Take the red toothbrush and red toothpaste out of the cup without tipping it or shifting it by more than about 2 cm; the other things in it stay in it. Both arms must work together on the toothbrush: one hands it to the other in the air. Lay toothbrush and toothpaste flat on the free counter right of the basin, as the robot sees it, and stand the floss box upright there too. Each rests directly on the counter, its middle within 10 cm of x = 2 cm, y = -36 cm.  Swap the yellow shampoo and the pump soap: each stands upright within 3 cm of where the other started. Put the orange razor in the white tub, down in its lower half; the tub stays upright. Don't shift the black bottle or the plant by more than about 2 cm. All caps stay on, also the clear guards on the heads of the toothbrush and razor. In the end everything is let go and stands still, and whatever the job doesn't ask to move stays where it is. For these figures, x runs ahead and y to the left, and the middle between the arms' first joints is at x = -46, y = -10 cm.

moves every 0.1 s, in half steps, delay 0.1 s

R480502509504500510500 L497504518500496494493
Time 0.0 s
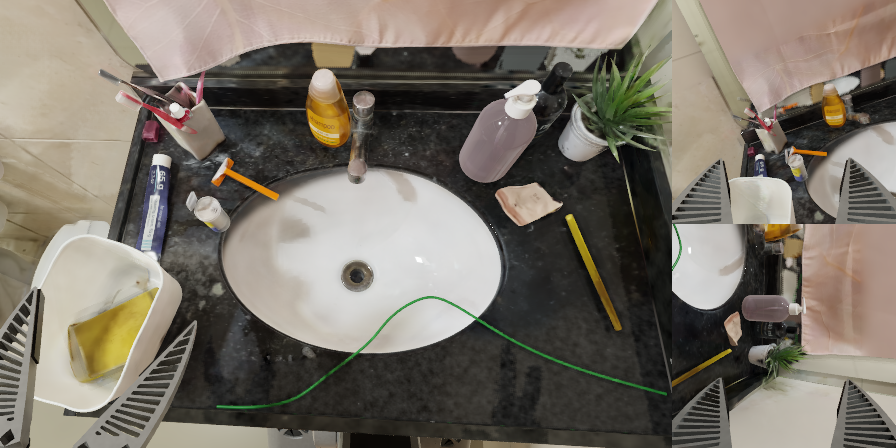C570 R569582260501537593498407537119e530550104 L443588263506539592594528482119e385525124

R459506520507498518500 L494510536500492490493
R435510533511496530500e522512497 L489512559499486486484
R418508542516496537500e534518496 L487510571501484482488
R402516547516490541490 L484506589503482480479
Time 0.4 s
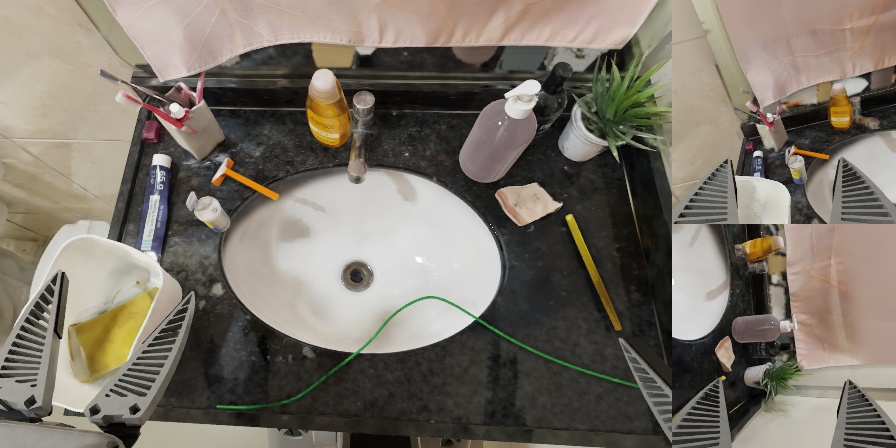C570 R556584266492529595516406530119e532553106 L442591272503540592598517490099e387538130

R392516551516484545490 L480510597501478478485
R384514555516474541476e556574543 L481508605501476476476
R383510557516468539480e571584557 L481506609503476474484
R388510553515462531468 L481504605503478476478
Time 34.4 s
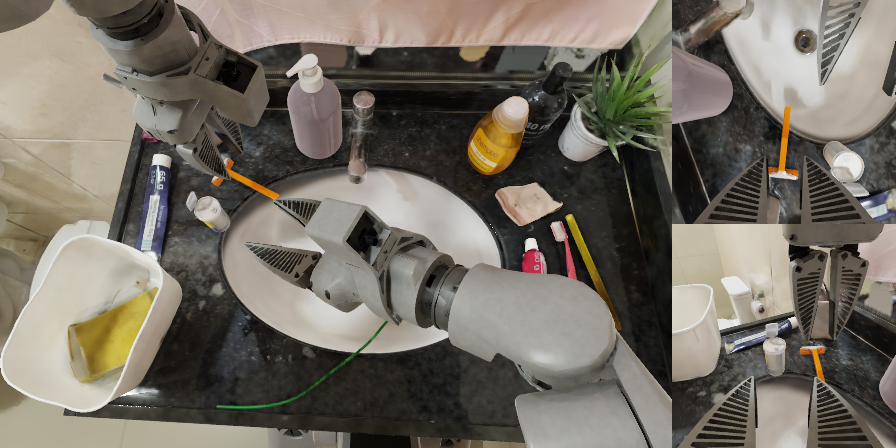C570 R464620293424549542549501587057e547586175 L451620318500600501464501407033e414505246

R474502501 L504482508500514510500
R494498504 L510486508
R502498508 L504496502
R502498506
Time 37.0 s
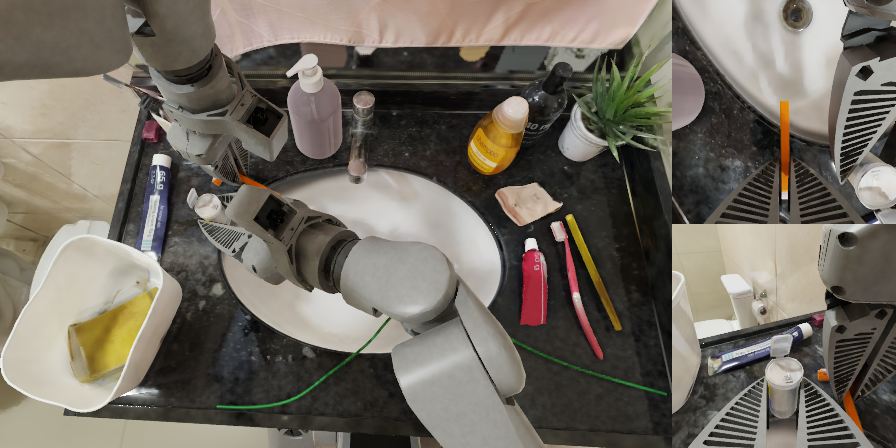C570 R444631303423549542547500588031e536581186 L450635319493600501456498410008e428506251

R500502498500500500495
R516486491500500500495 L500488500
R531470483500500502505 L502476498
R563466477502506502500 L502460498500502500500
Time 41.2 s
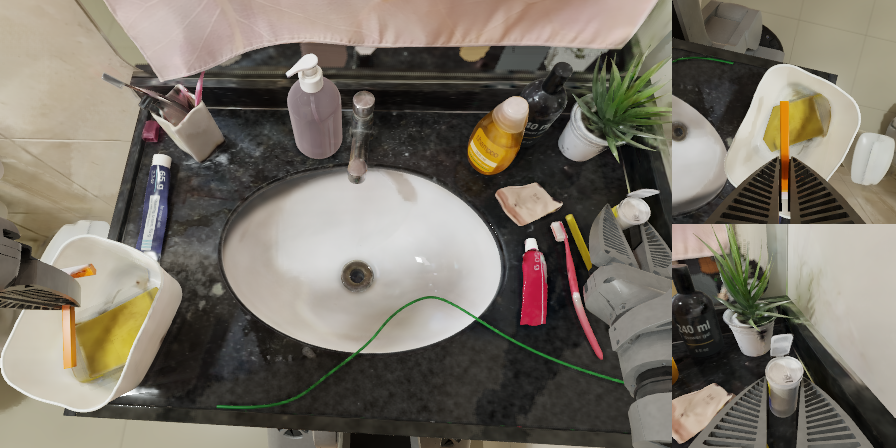C570 R584626299531549582594500465031e535581148 L421600269499600502402500482008e381481205

hold
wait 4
R502504500 L502524502500506500500
R502508500 L502550504500512498500
R502514500 L506578504500518498500
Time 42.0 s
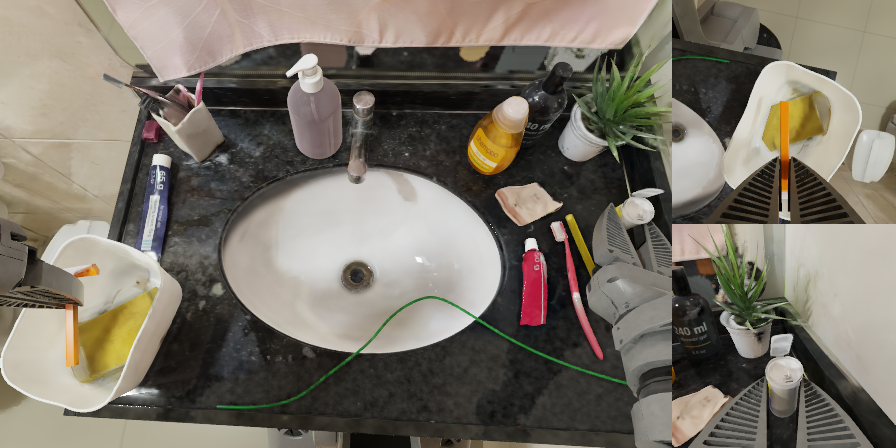C570 R585627299531548582593500464031e536581148 L421605269499600503401500486008e382482208

R500514500e524508497 L506598504498522498500
R500514500e528508495 L506596496496520498500e524510553
R500512502 L504588492496516498500
R494512502 L504566496498510500500
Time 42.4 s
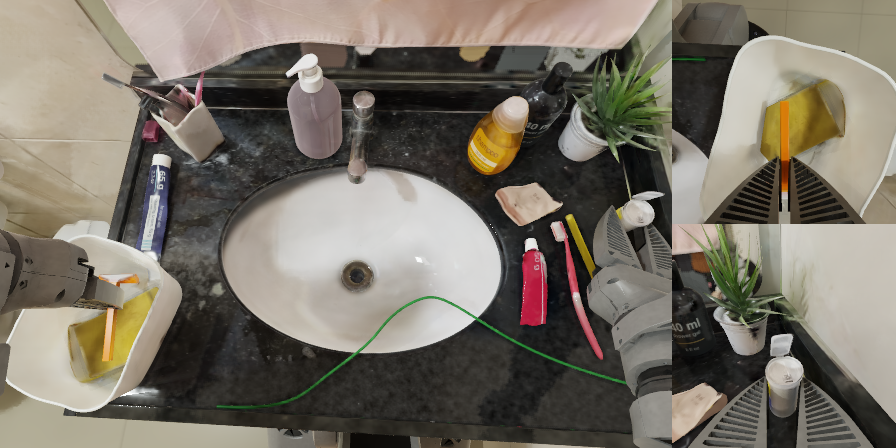C570 R586629299532548582593500464031e538582148 L422621270501600503400501500008e385484215

R494510502 L502552498500506500500
R494506502500500500515 L502528502500504498517
R494502500500500500515e512504499 L502510500500500498517
R494502500500500500510e512504497 L502500502500500500512
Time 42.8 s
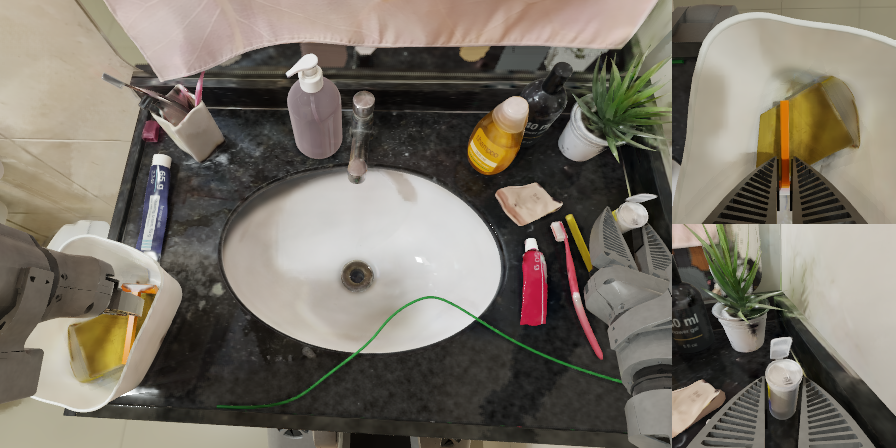C570 R586630299532548581593500463039e539582148 L422629270501600502400501504017e387487219

R494502502
R490502500
R492500500
hold
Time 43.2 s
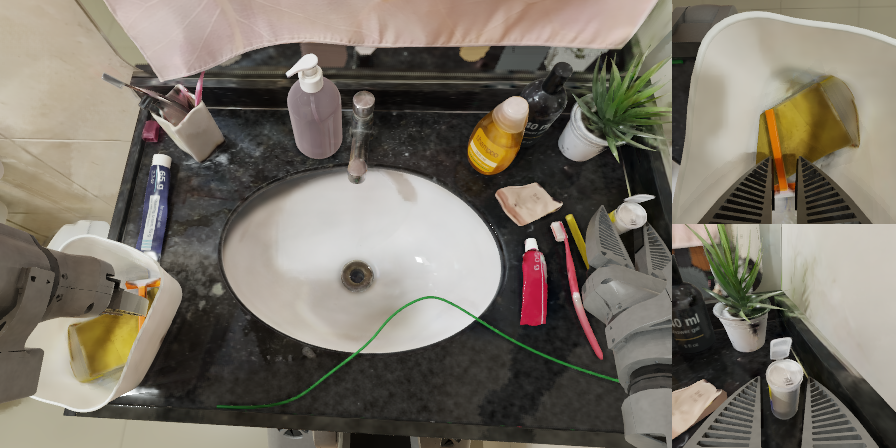C570 R585630299532548582593500464044e540583147 L422629270501600502400501505023e387486219

R495490486 L500478502500496500500
R491478474 L500458502500492500500
R486472457 L500430500502488500500
R484466449 L498412496500486500500
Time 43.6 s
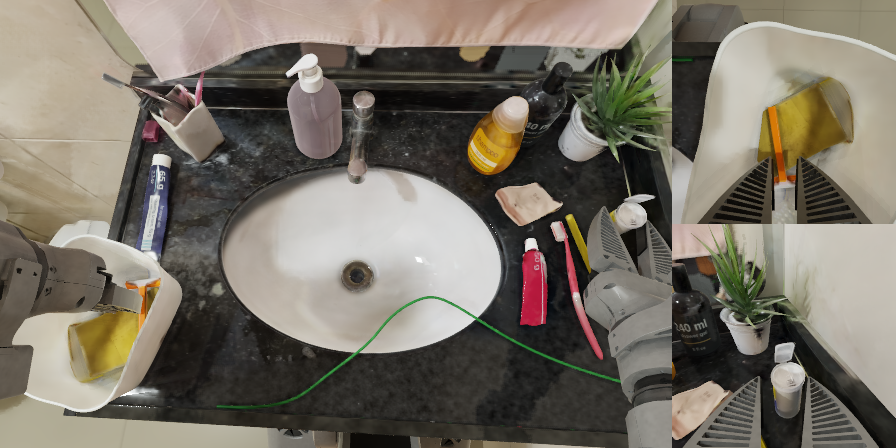C570 R584626297531548582593501464044e539582144 L422624270501600502400501500023e386485217

R484468447 L498410500502486500500e488466459
R486470449 L496416502502488502500
R488478457e508488462 L499428512504492500505
R492484464e513490469 L498448508504494500505
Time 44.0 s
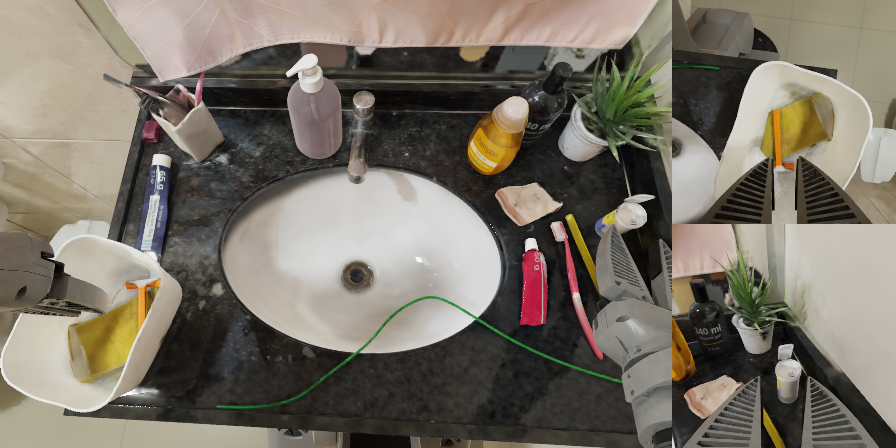C570 R580618287532548582593500463044e538578135 L421606269500600502400500490025e383479209

R493494480 L500474500
R496502492 L502490500e504486496
R496506496 Le504488500
R496504496 L502494508
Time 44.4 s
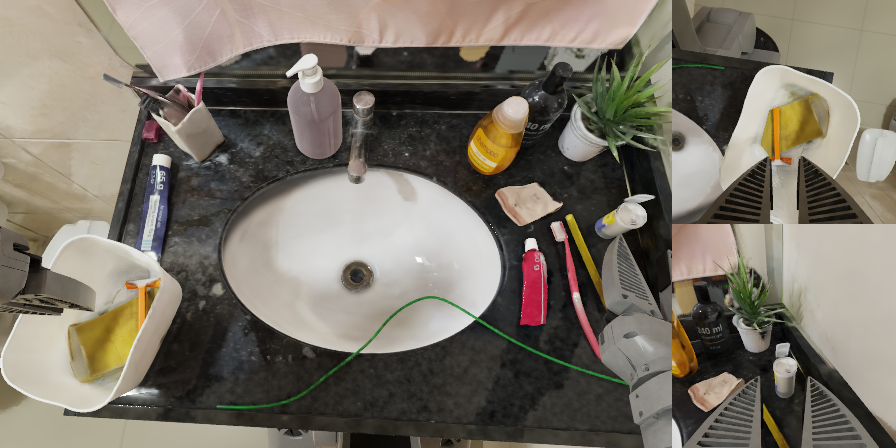C570 R580616285532548582593500464044e539577132 L420603268499600502401500489027e383478207

R498504496 L502498504
R498504498
R498504498
hold
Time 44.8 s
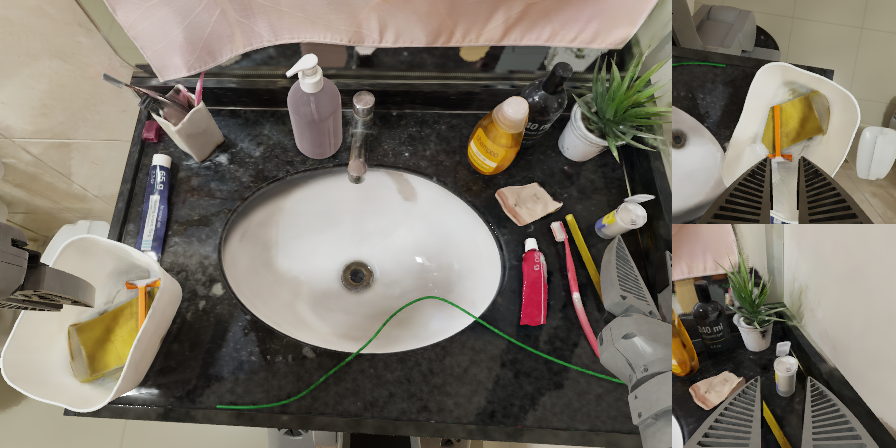C570 R579617284532548582593500464044e539577132 L421602269500600502401500489027e383477207

hold
hold
hold
hold
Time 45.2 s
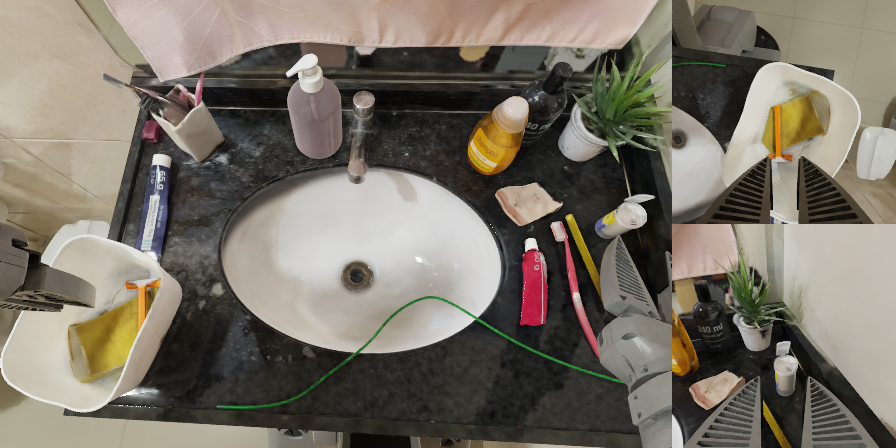C570 R579617284532548582593500464044e539577132 L421603269500600502401500489027e383477207

hold
hold
hold
hold
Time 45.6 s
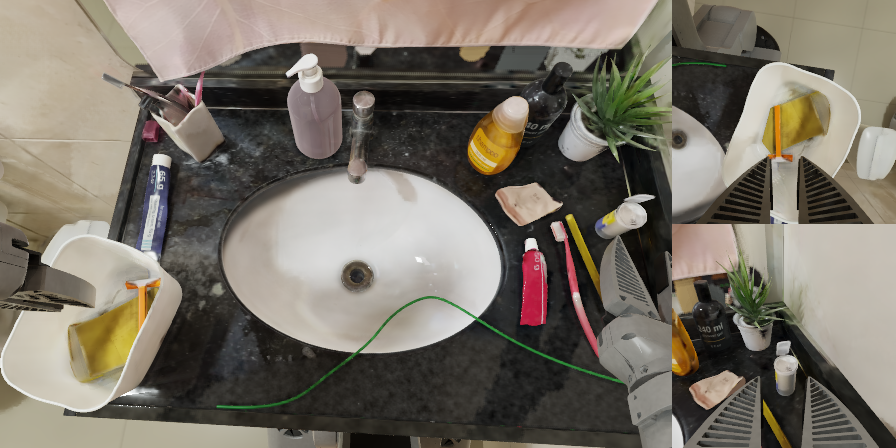C570 R579617284532548582593500464044e539577132 L421603268500600502401500489027e383477207

hold
hold
hold
hold
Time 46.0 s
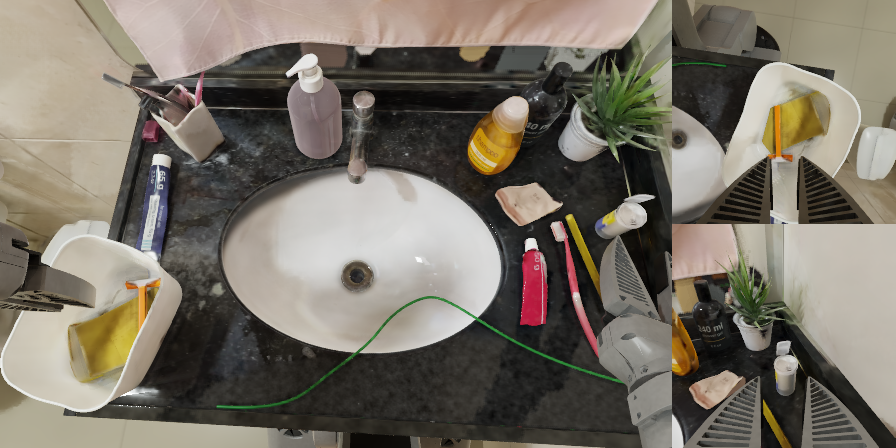C570 R579617284532548582593500464044e539577132 L421603268500600502401500489027e383477207

done
